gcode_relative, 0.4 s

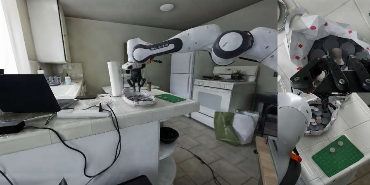R 803 75 72, 12 -21 -97, -85 -52 1, 28. Camera 230 694 237, 65 -73 -21, -75 -67 -2

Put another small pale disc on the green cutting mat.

G91 G1 X-44.8 Y-30.7 Z-0.7 A2.4 B1.4 C3.6 S18.2
